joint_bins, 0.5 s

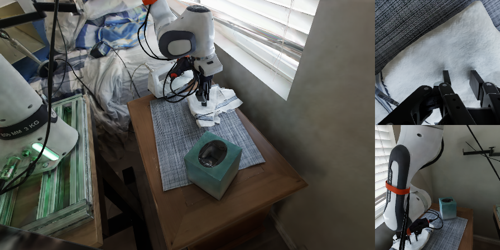R joints 20 43 -11 -123 25 164 33, 526 54 30, 0 0 -100, 70 71 0, 31. Camera 276 -500 552, 18 66 -73, 91 -40 -13

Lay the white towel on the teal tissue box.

126 128 129 128 129 127 127 0
